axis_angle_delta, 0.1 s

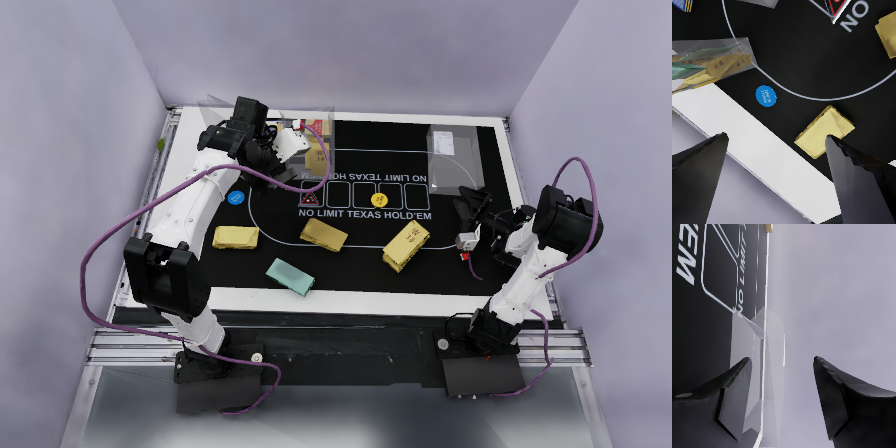R 381 -341 70, 65 76 -6, 5 4 100, 57. L 391 191 218, 47 -18 -86, -82 -46 -35, 86. Camera -147 67 933, 48 -6 -88, -8 -100 2

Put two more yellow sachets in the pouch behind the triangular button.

right position: 0.0 0.0 0.0; gripper: 5.6
left position: -4.5 5.2 -6.7; rotation: 0.63 0.52 -0.57 27.3; gripper: 8.6
